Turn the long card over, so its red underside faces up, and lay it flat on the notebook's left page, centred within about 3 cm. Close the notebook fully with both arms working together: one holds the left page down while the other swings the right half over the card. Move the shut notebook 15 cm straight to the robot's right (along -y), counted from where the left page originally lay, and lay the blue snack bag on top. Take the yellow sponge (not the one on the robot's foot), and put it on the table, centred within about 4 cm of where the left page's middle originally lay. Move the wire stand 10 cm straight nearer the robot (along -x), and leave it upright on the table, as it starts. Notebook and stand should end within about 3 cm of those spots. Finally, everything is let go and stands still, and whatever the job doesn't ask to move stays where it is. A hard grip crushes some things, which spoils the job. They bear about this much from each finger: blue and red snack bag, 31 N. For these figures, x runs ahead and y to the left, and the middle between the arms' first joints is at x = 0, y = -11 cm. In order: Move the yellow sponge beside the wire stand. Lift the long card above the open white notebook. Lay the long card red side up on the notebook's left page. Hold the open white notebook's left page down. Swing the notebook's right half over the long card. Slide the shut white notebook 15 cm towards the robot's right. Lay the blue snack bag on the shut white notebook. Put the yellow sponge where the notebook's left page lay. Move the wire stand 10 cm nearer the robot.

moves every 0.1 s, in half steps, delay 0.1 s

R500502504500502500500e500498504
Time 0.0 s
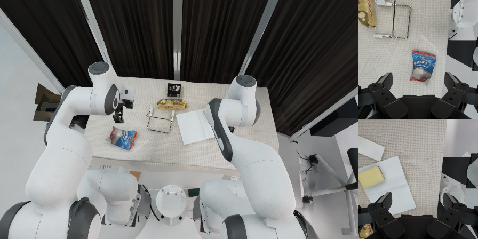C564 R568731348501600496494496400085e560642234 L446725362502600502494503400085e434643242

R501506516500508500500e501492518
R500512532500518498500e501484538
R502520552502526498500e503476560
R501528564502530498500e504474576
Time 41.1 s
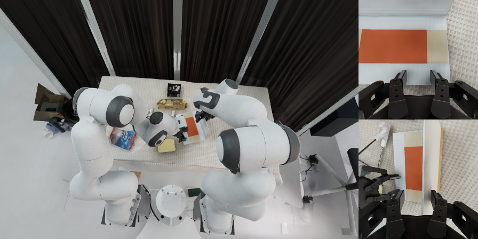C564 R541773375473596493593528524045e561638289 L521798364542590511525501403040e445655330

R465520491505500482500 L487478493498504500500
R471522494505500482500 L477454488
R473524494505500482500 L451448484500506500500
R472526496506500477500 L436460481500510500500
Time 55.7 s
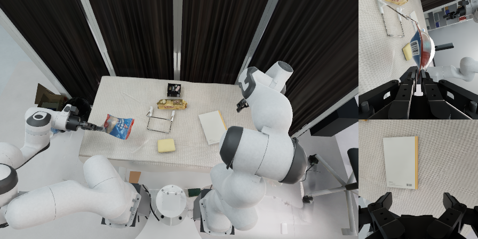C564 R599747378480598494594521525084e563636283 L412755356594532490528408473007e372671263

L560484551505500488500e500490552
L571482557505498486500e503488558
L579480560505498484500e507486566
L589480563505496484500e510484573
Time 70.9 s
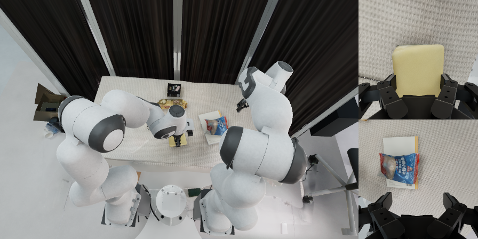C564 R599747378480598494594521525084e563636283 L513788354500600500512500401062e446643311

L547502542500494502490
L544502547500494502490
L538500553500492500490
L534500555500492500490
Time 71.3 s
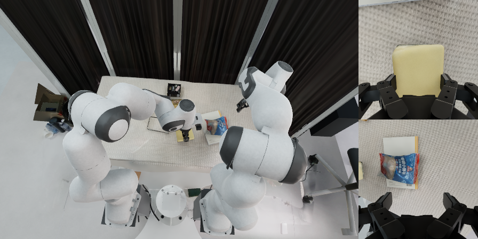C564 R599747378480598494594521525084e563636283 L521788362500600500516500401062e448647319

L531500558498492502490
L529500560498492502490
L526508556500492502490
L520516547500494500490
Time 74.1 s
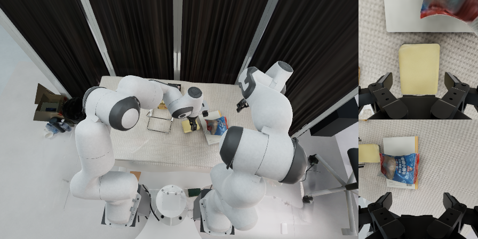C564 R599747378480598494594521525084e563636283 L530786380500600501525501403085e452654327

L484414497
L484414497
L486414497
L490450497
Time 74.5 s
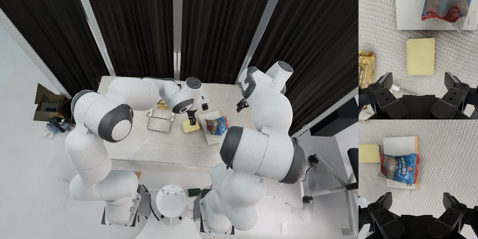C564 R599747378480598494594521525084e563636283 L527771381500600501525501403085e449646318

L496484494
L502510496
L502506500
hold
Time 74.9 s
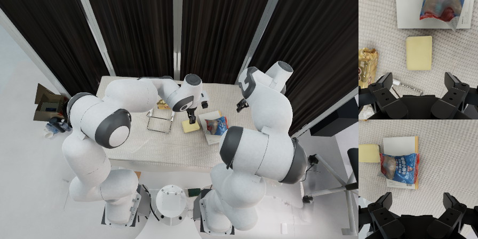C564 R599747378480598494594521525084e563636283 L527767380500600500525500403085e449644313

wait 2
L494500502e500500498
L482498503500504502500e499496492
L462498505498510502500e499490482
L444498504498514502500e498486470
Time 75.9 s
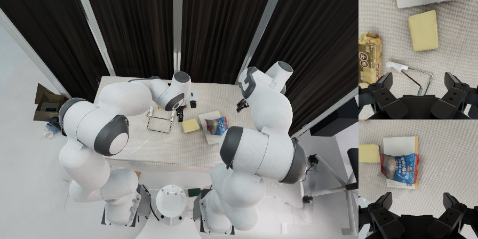C564 R599747378480598494594521525084e563636283 L510766383496600499509500400085e448640305

L418488500500520498500e498484448
L424486498500520498500e498486450
L432486497500520496500e498490454
L439488495500516496500e501492458
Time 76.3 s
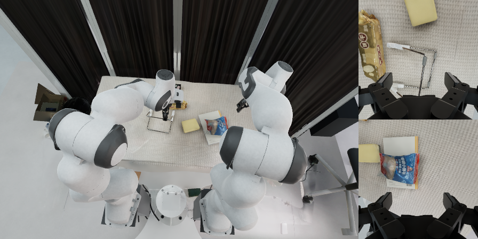C564 R599747378480598494594521525084e563636283 L493763383497600500494499400085e447637295

L450490496502512496500e501494464
L465492495502510496500e502496472
L483496493500506496500e501498484
L494498496e500500494
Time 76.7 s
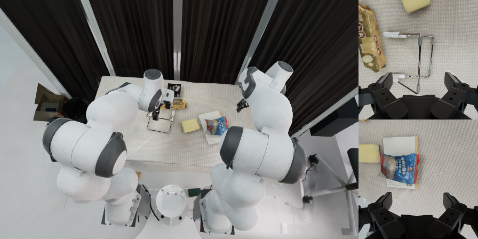C564 R599747378480598494594521525084e563636283 L483761383499600500486500401085e448636289

hold
hold
hold
hold
L500522500500504500460
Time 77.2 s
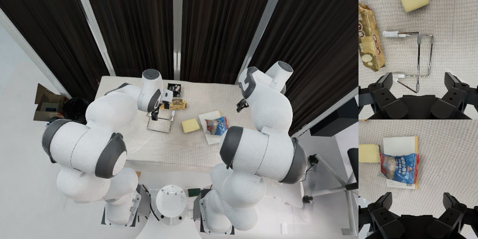C564 R599747378480598494594521525084e563636283 L482761382500600500486500401085e447636288

L500542500500506500460
L500540502500504500460
L500532504502502500460
L498522504502502502466
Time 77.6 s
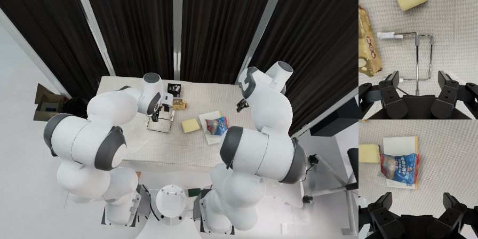C564 R599747378480598494594521525084e563636283 L482767382500600500482500402060e446637293

L500530500500500500474
L500522502500500500483
L498514504502500500491
L500512502
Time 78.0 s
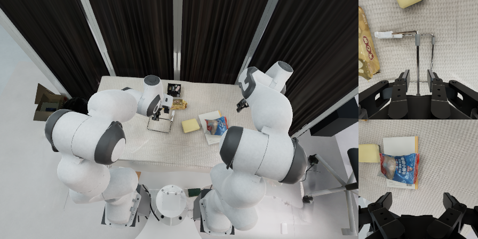C564 R599747378480598494594521525084e563636283 L482771382500600500482500402030e446638297

L502518500
L502518502
L500516502
L498516502
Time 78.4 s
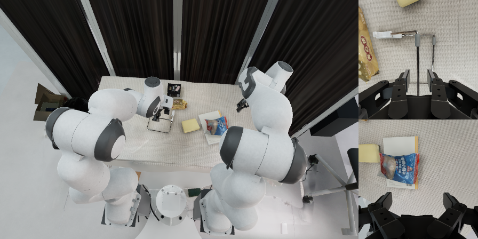C564 R599747378480598494594521525084e563636283 L482774382500600500482500402030e445638299

L498510502
L500504502
hold
hold
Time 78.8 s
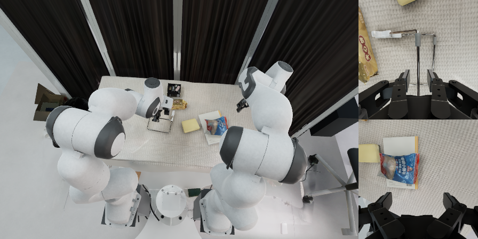C564 R599747378480598494594521525084e563636283 L482776382500600500482500402030e445639301

hold
L500502500500500500470
L500502500500500500470
L500502500500500500473
L500502500500500500482
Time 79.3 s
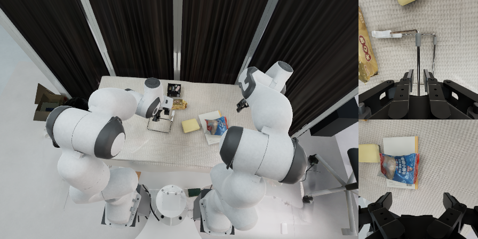C564 R599747378480598494594521525084e563636283 L482776382500600500482500402014e445639301

L500500500500500500491
L500500500500500500495
L500500500500500500495
L500500500500500500495
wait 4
L499484492
L499470484
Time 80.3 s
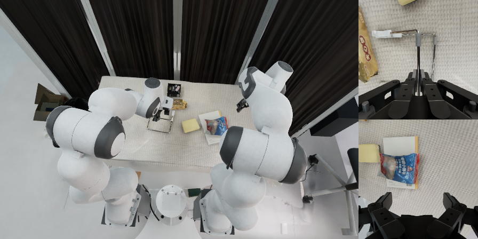C564 R599747378480598494594521525084e563636283 L482776382500600500482500402005e445638298

L497470456
L497484434
L496500422
L497498434
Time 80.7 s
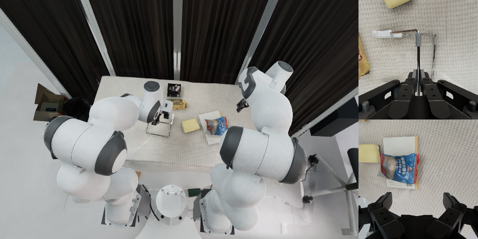C564 R599747378480598494594521525084e563636283 L482772373499600500482500402005e448636289

L499494460
L500496468
L500498470
L499498466
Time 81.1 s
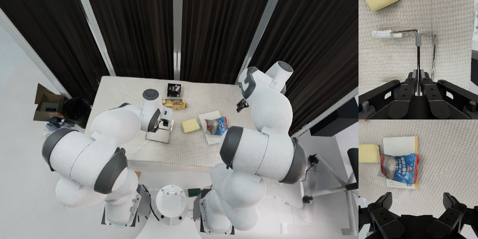C564 R599747378480598494594521525084e563636283 L481772364499600500482500402005e450636279

L500494472
L501496482
L499502490
L502508494
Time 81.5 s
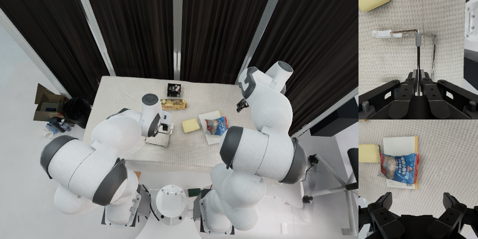C564 R599747378480598494594521525084e563636283 L480773358499600500482500402005e450636274

L502510496
L504514496
L504510498
L504504500
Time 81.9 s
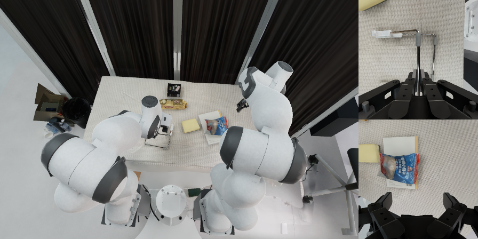C564 R599747378480598494594521525084e563636283 L481775357500600500482500402005e450636275

hold
hold
hold
L500496500500500500540
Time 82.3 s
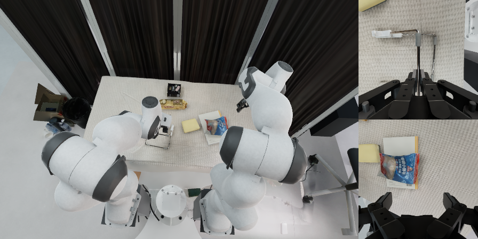C564 R599747378480598494594521525084e563636283 L481776357500600500482500402005e450636276

L500494500500500500540
L500494500500500500540
L500498498500500500540
L500476498500500500540
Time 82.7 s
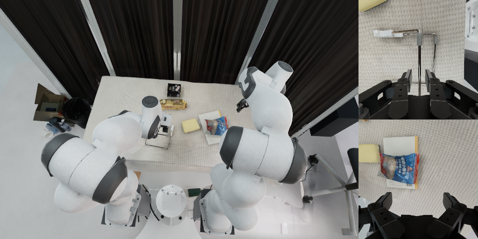C564 R599747378480598494594521525084e563636283 L481775358499600501482501402032e450636273

L500452496498500500540
L502418496498500500540
L504406496498500498537
L502400496498500498529
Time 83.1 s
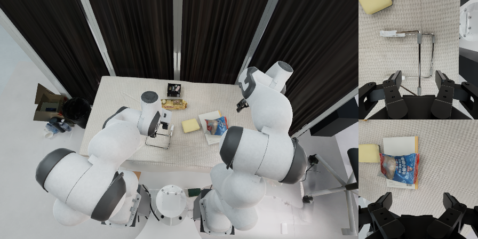C564 R599747378480598494594521525084e563636283 L481760358499600501482501402064e449638261

L500400494498502498521
L500442496498502498512
L500486496
L500514498
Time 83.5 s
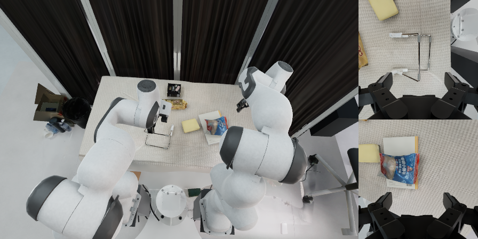C564 R599747378480598494594521525084e563636283 L481747358500600501482501402085e448640250

L502506502
hold
hold
hold
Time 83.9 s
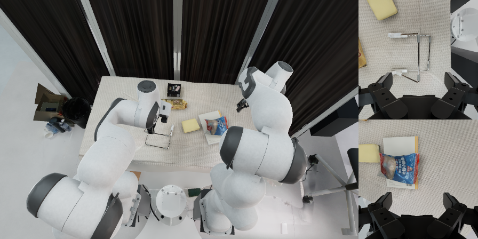C564 R599747378480598494594521525084e563636283 L481748358500600500482500402085e448640252

hold
hold
hold
hold
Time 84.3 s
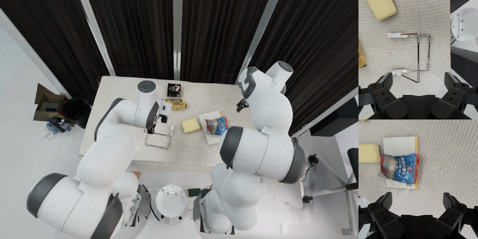C564 R599747378480598494594521525084e563636283 L481748358500600500482500402085e448640252

hold
hold
hold
hold
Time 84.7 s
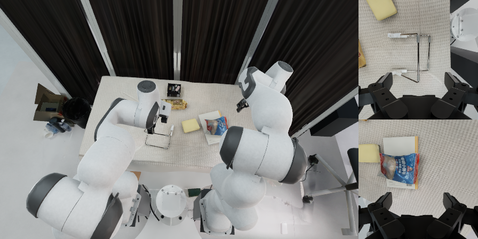C564 R599747378480598494594521525084e563636283 L481748358500600500482500402085e448640252

hold
hold
hold
hold
